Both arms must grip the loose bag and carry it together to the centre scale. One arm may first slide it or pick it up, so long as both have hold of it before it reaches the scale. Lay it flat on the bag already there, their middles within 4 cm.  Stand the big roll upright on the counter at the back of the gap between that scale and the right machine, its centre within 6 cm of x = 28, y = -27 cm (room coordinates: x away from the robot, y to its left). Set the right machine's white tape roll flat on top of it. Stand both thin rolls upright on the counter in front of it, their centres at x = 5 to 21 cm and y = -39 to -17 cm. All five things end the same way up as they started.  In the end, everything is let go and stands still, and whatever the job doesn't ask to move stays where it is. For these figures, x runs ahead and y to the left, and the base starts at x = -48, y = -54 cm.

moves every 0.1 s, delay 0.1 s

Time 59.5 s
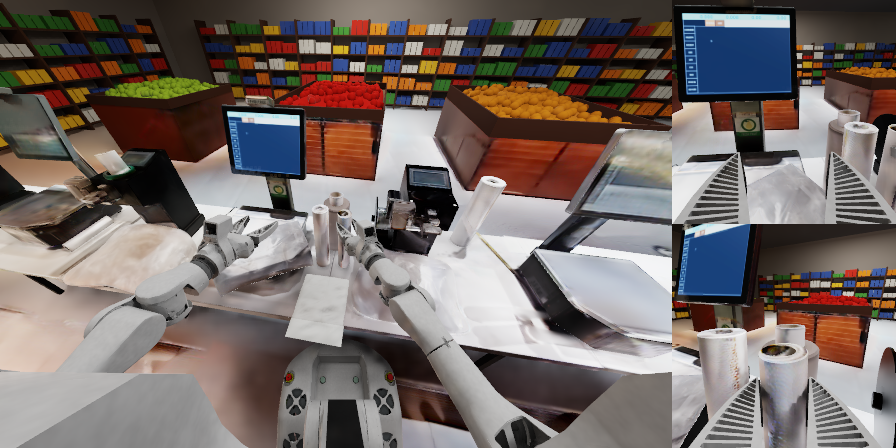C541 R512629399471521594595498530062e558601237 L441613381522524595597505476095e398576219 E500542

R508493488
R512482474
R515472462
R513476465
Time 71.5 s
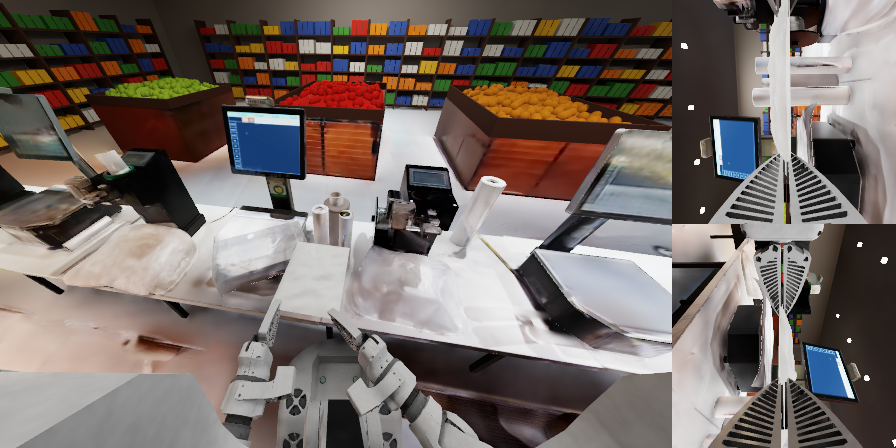C541 R497640316434498575501400498002e590584200 L457642325510500599496600501002e420577193 E500542

R468499512 L466498508501499500499
R468499512500500500498 L467498508
R468499512 L467499508
R468499513500500500498 L467498509501499500499
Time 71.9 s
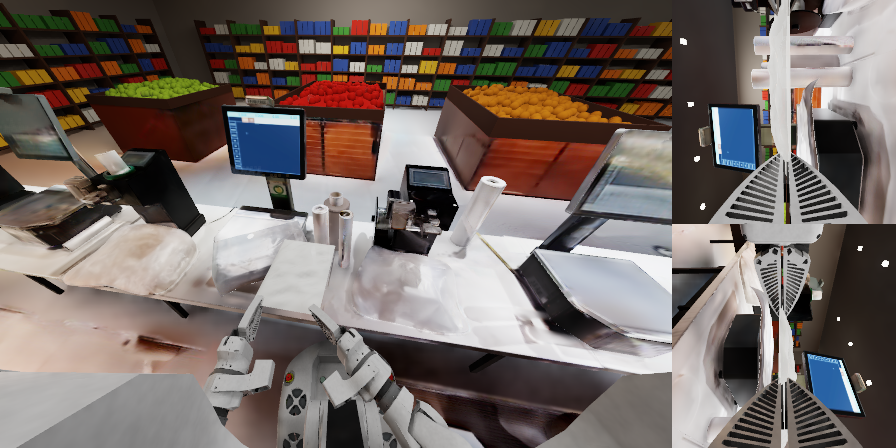C541 R483640319433498574501400499002e582589203 L443642328509499600496600501002e414574195 E500542

R470499515 L468498510
R471498516501500500498 L469498512
R472498519501500500498 L471498515500499500499
R473499521500499500498 L472498517
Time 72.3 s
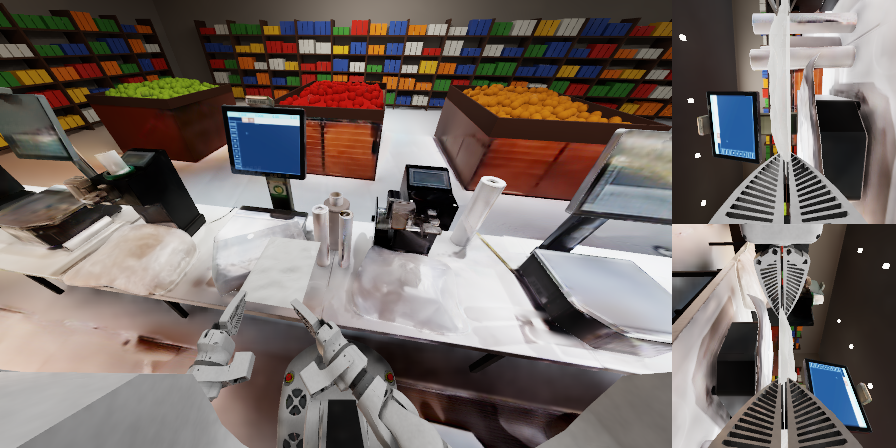C541 R470640324432498573501400498002e573593208 L430642333508499600495600501002e408573199 E500542

R475499524 L474499520
R477499526 L475499522500499499499
R478499529500500500498 L477498525e496505512
R479498531500499500498 L478497527500499500499
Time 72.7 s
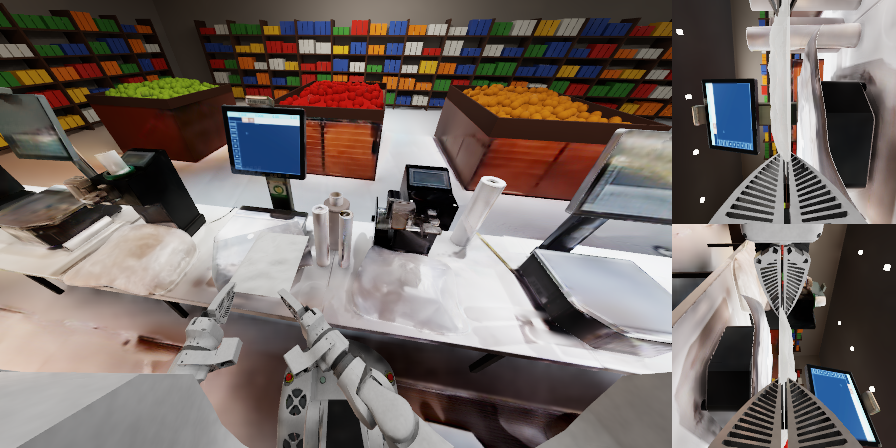C541 R459640332431498572501400499002e565597215 L419642340507500600496600500002e405573204 E500542

R480498532 L479498528
R480499532499499500498 L479498529500498500499
R481499531 L479498528
R481498530 L480497527
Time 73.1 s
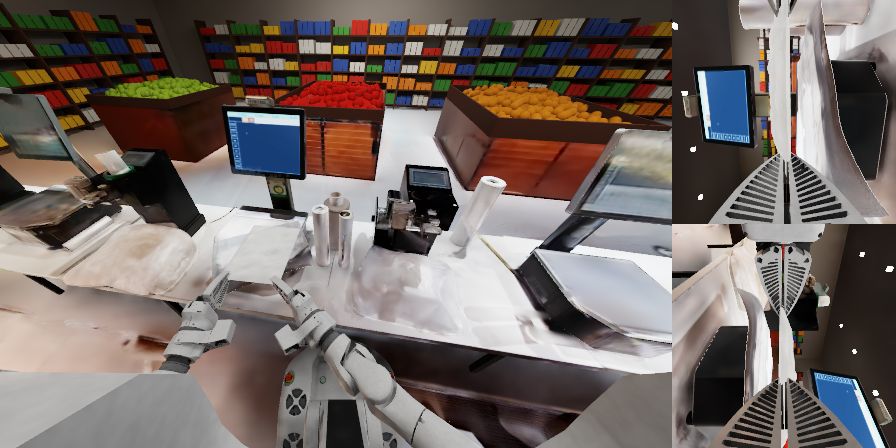C541 R451640344429499571501400499002e558600226 L411642351505501600495600499002e403575209 E500542

R485501524498500501498 L484499522499499500499
R490502519497500501498 L489501517498499500499
R495505510496500501498 L494505509496499500499
R499508505495500501498 L498507504496500500499
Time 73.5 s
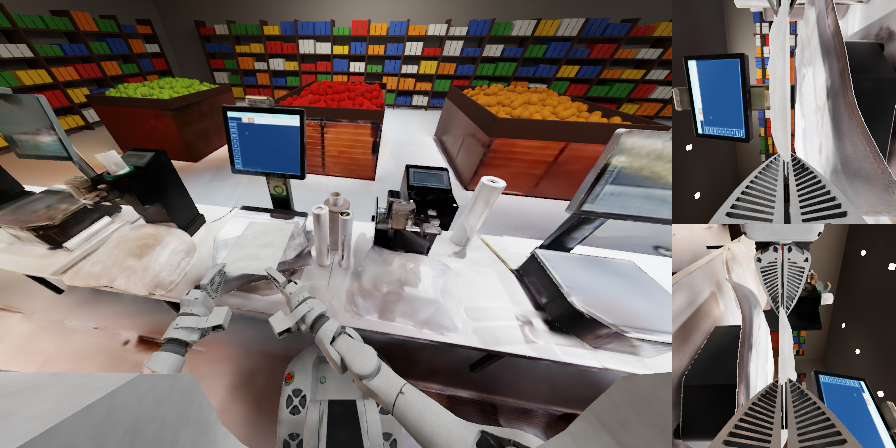C541 R445641352429500571502400502002e553600233 L405643358503504600495600496002e401576214 E500542

R500508502495500501498 L500506501496500500499
R500508501495500500498 L499507500495500500499
R501506501496500500498 L500504500497500500499
R501503501 L500501500
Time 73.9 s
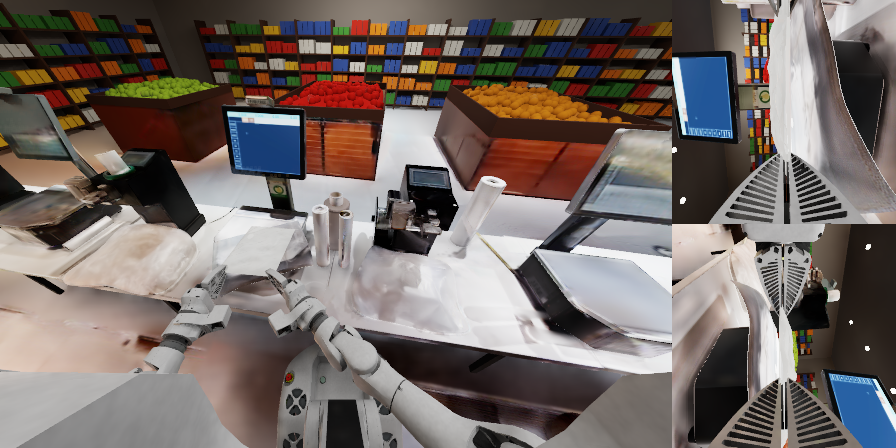C541 R445644353429504570502400509002e552600234 L404647359503510599495599490002e400575214 E500542

R501502501
R502501501
R502501501 L500498499500499500523
R502501501 L501497497500500500523
R502505501502500500498 L500496486500500500516
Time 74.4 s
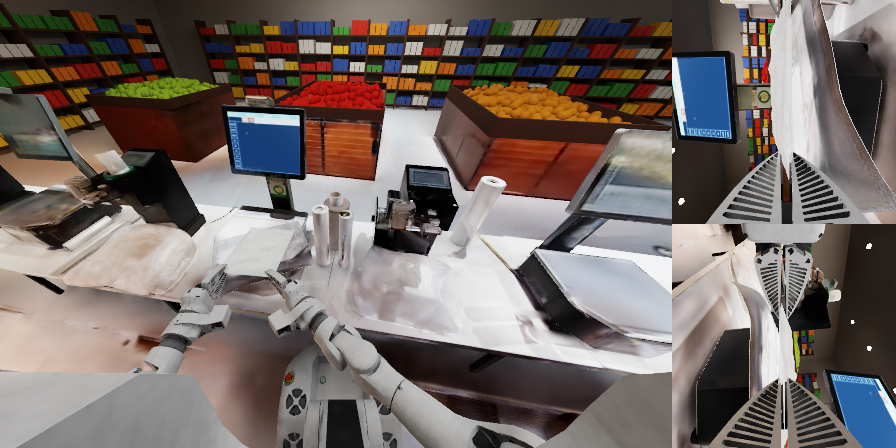C541 R444645352429505570502400510002e552600235 L405647359504511599494599489015e400575213 E500542

R502510501505500500498 L497497476
R501512500507500499498 L498496468
R500513499507501498498 L498494464
R500511500506501499498 L498485467
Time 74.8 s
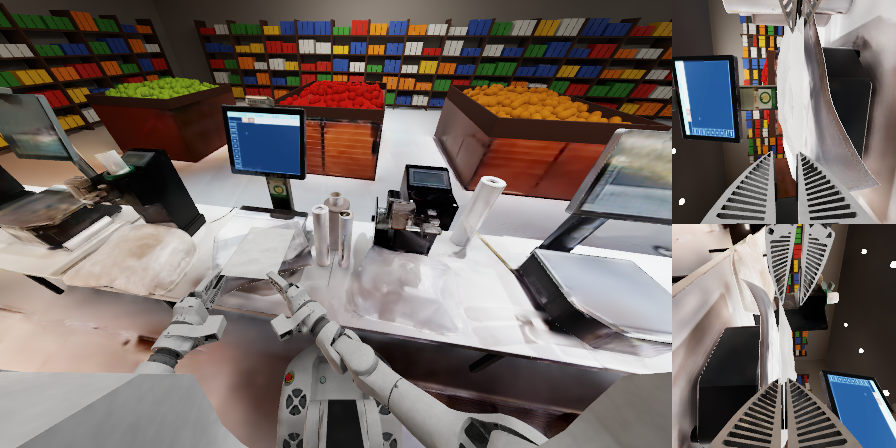C541 R445649352429500570502400503002e550600238 L405645349504511599494599489024e400570207 E500542

R499507500505500500498 L498477472
R499504500503500499498 L498478478
R499502499502500499531 L498486484
R500501498502500500531 L497490489
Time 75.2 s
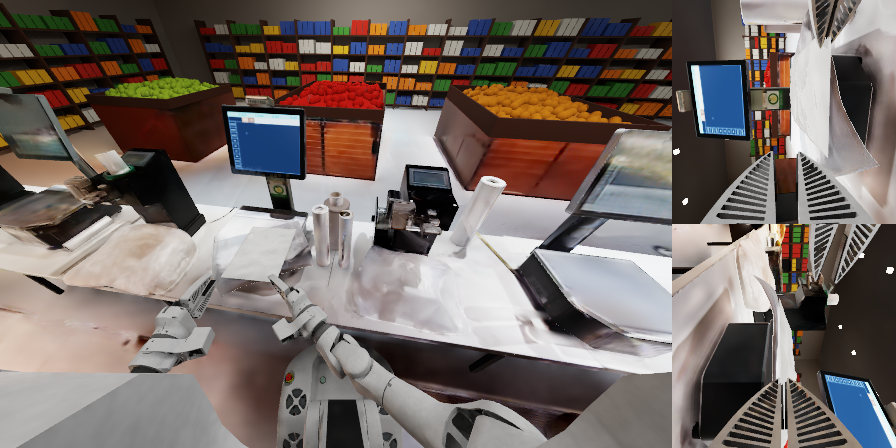C541 R445652352429497571502400498007e547599241 L405636340504511599494599490024e399562199 E500542

R504501496502500500521 L497495494
R506500493 L497499497
R514502484 L496500500
R521503477 L496500500
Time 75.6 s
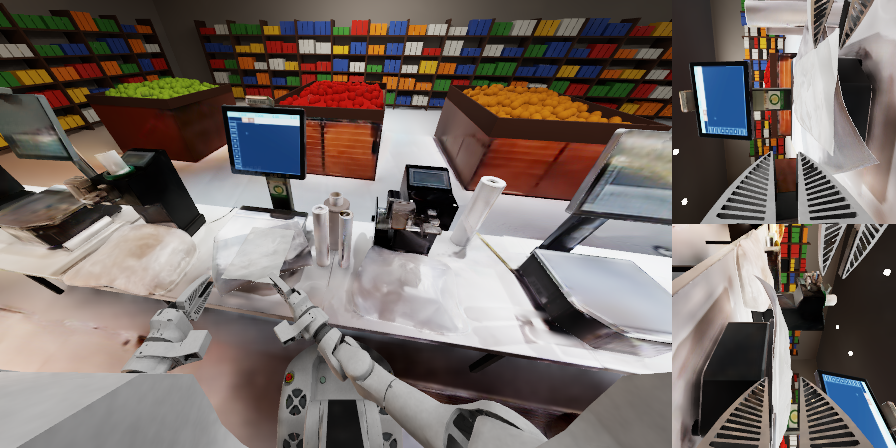C541 R447652351429496570502400496032e548600239 L405634338505511599494599489024e399560196 E500542

R525501474 L496500500
R525496474 L496500500
R516498483 L497499500
R511493489
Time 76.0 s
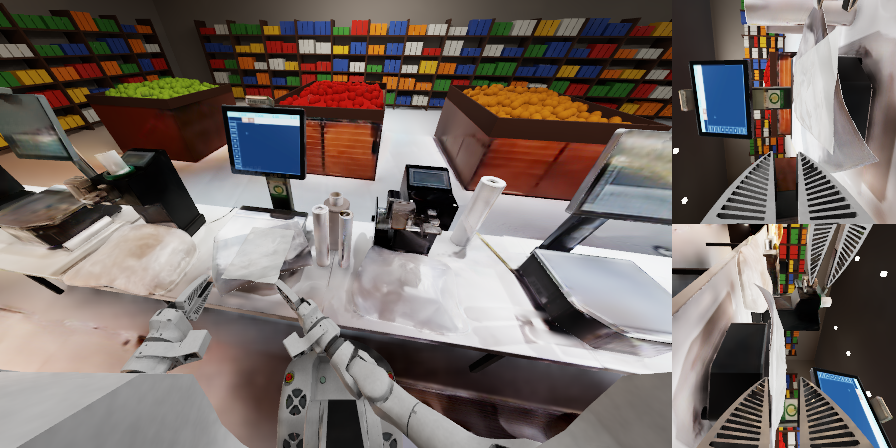C541 R455651342429495570502400495032e557600230 L404635338504511599494599489024e399560196 E500542

R509485492
R509484491
R507488492
R506491494
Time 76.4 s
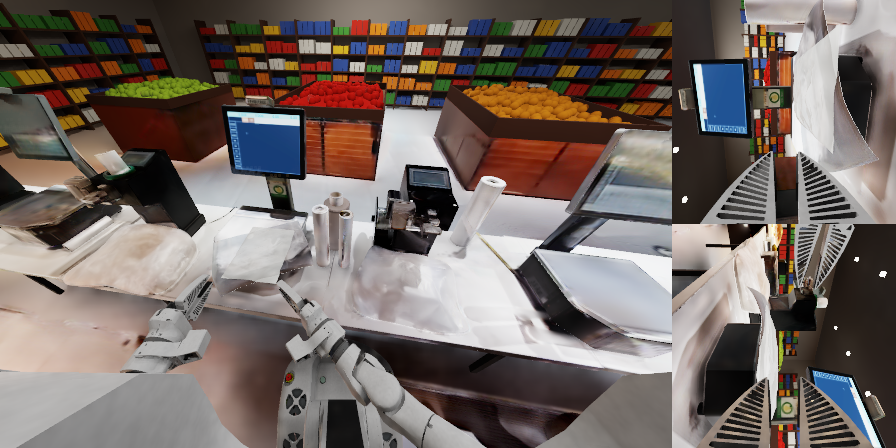C541 R458645339429495570502400495032e562600224 L404634338504511599494599489024e399560196 E500542

R505493495
R505495496
R504497498
R503497498
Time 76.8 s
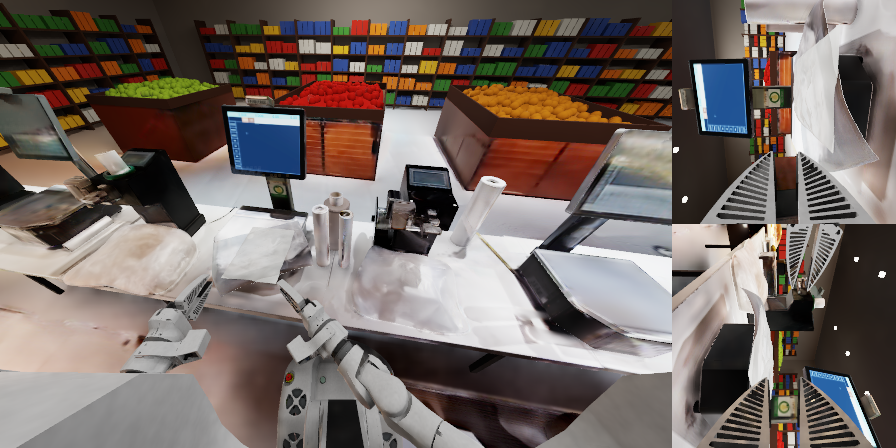C541 R459642337429495570502400495032e565599222 L404634338504511599494599489024e399560196 E500542

R503496498
R504496498
R504496498
R503497498
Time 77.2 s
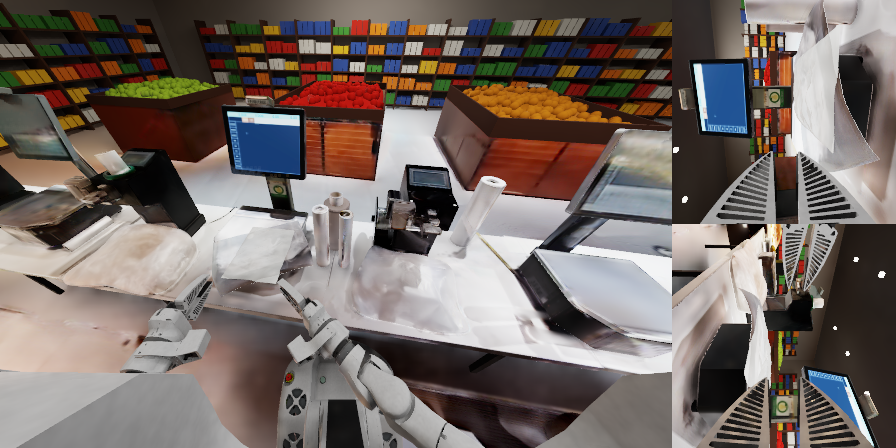C541 R460640337429495570502400495032e566599221 L404634338504511599494599489024e399560196 E500542

R502499499
R502501499
R502501500
R502501500
hold
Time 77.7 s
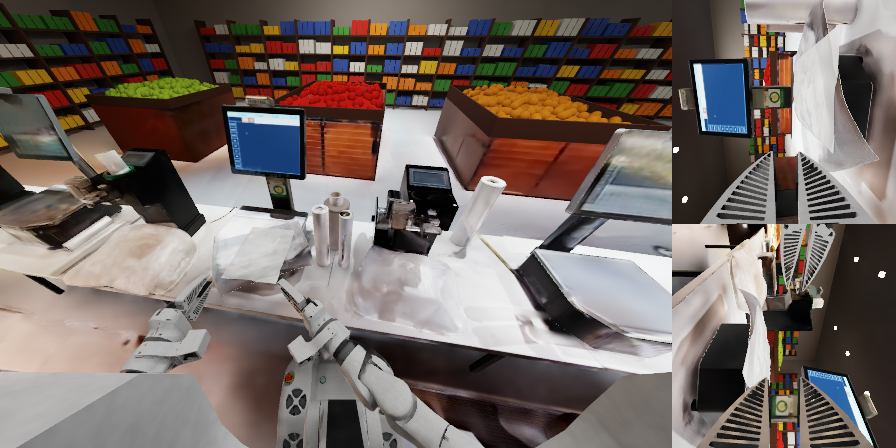C541 R461640336429496570502400495032e567598220 L404634338504511599494599489024e399560196 E500542

hold
hold
hold
hold
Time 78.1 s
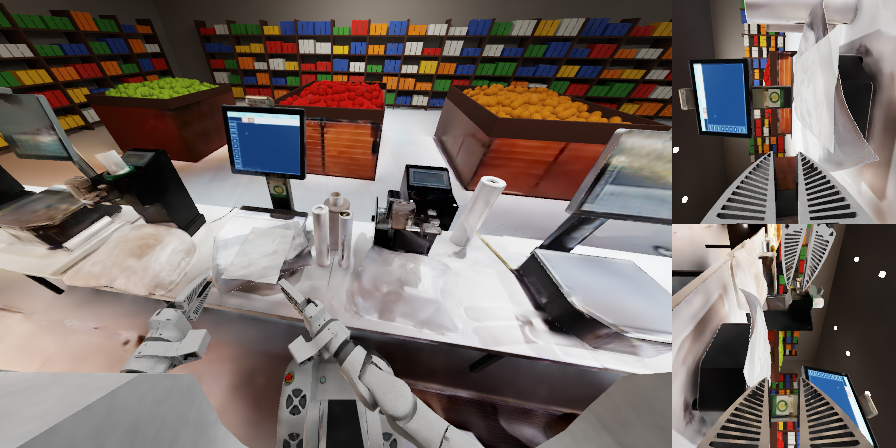C541 R461640336429496570502400496032e567598220 L404634338504511599494599489024e399560196 E500542

hold
hold
hold
hold
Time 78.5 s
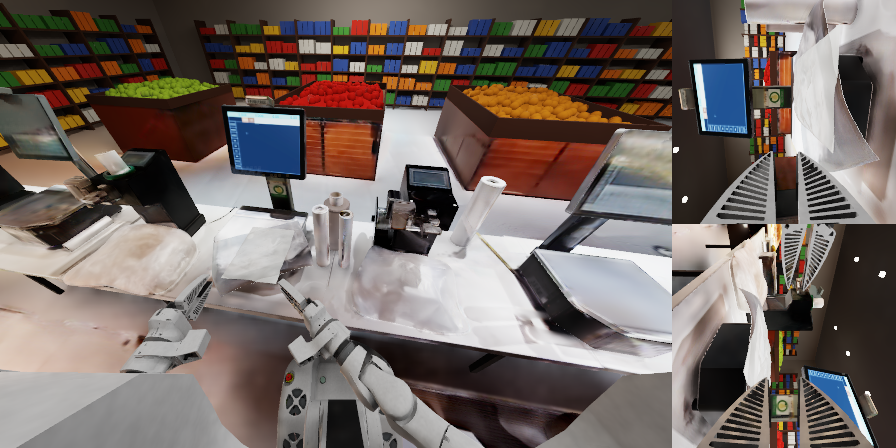C541 R461640336429496570502400496032e567598220 L404634338504511599494599489024e399560196 E500542

hold
hold
hold
hold
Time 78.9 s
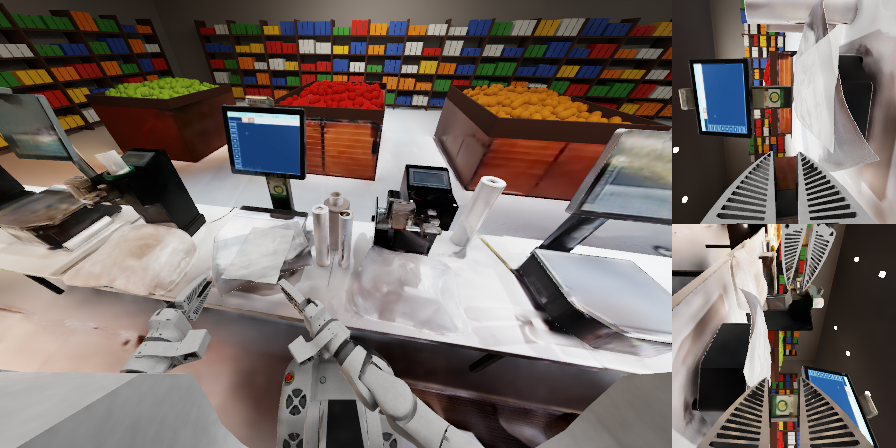C541 R461640336429496570502400496032e567598220 L404634338504511599494599489024e399560196 E500542

done
